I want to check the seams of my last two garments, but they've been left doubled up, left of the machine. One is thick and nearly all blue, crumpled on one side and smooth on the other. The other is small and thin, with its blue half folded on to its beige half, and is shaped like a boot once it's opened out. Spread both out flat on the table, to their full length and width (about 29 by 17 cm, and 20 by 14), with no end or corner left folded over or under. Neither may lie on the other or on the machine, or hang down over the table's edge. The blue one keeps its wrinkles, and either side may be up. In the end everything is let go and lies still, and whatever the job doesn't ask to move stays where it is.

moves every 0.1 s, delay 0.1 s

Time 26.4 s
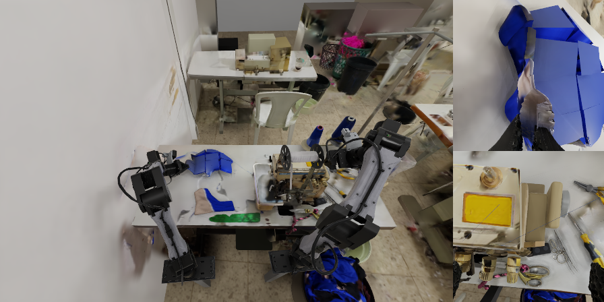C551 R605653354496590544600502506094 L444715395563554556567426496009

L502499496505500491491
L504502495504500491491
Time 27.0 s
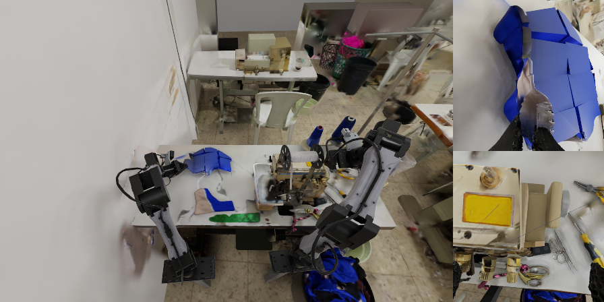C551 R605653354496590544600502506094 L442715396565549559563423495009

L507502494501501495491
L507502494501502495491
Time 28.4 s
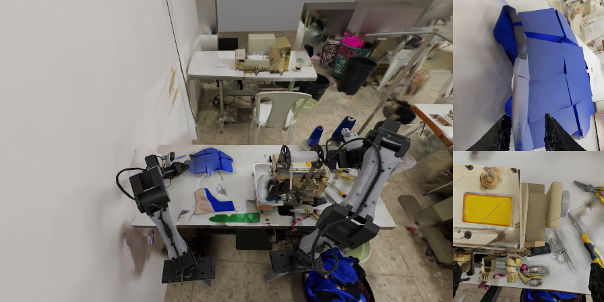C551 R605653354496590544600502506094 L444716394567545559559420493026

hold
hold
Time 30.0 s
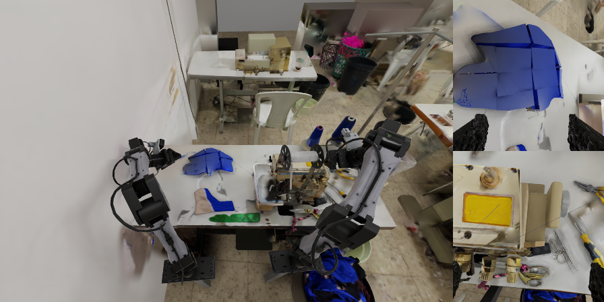C551 R605653354496590544600502506094 L437683387557562554573431503059

L507494478491501506500
L505497485494502505500
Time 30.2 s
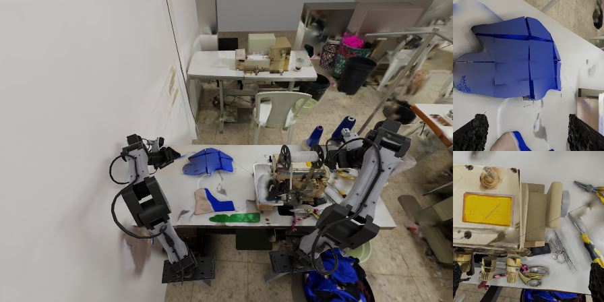C551 R605653354496590544600502506094 L438683384556565551573432506059

L505493489497502505500
L504492492499502505500
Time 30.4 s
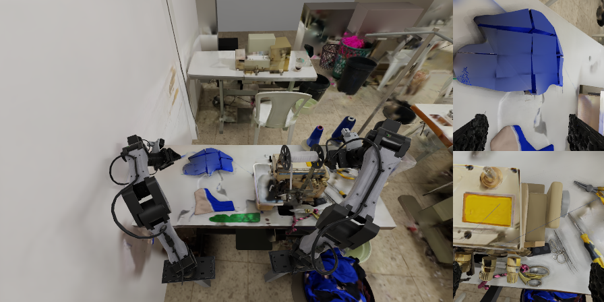C551 R605653354496590544600502506094 L438684383556567549573432508059

L503490495500502505500
L502489497502501504500
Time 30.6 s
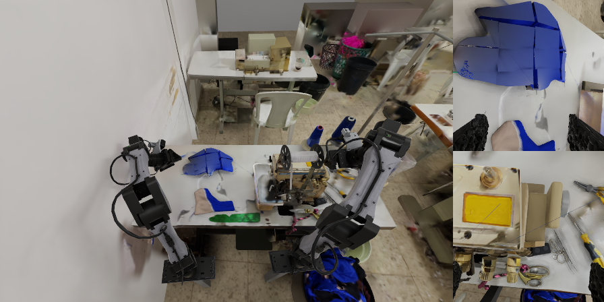C551 R605653354496590544600502506094 L439685381556569547574433509059

L500489499503501503500
L500492500
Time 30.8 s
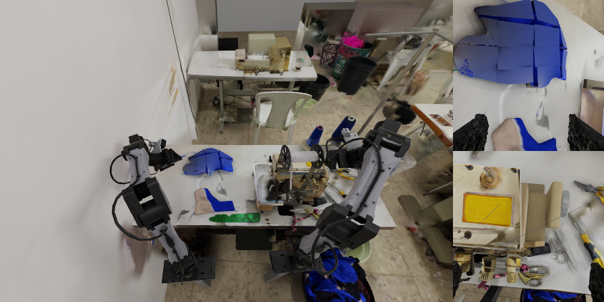C551 R605653354496590544600502506094 L439682381554570547576436508059

L500498501
L499501501
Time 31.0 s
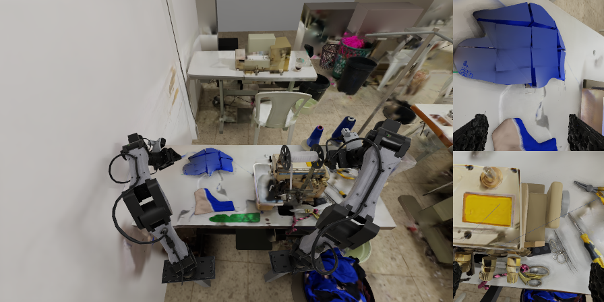C551 R605653354496590544600502506094 L439681381554570548577436507059

L500502501
L500502501
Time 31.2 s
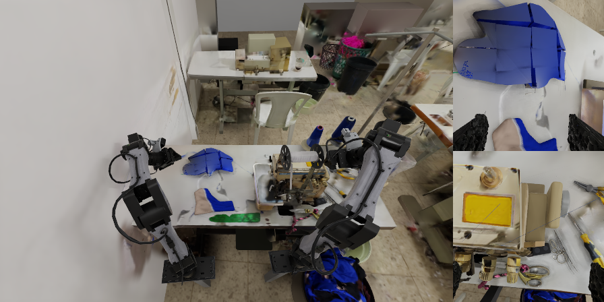C551 R605653354496590544600502506094 L439681381554570548577436507059

L500502501
L500502501
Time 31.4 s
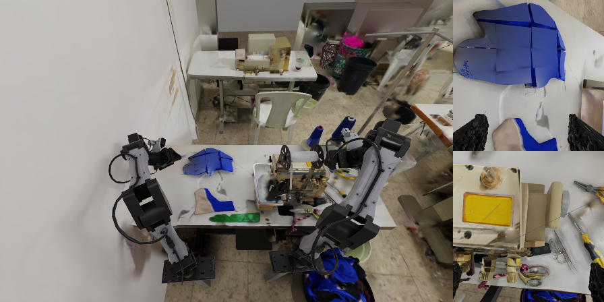C551 R605653354496590544600502506094 L439681381554570548577436507059

L500502501
L500502501
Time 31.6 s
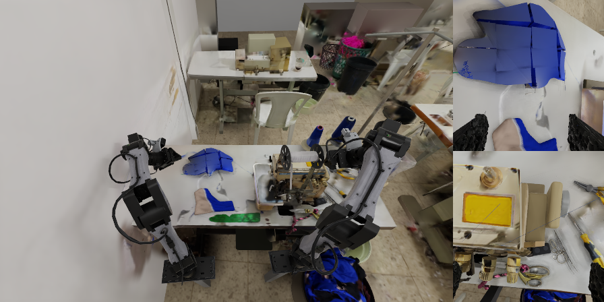C551 R605653354496590544600502506094 L439681381554570548577436507059

L500502501
hold
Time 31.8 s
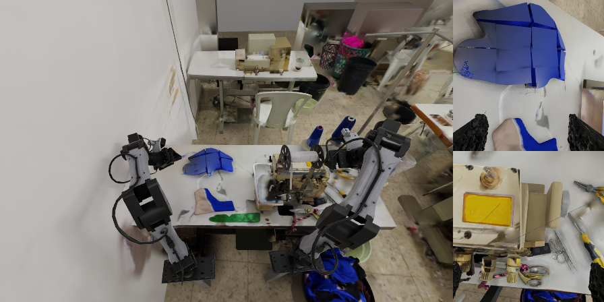C551 R605653354496590544600502506094 L439681381554570548577436507059

hold
hold
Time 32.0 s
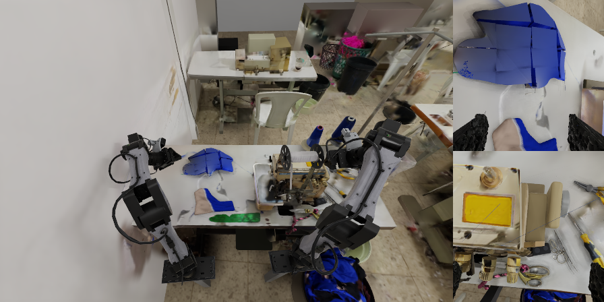C551 R605653354496590544600502506094 L439681381554570548577436507059

hold
hold
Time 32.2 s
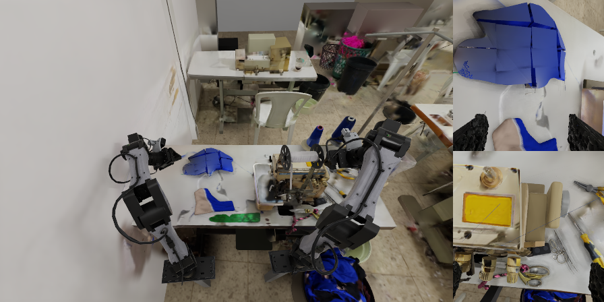C551 R605653354496590544600502506094 L439681381554570548577436507059

hold
hold
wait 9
done
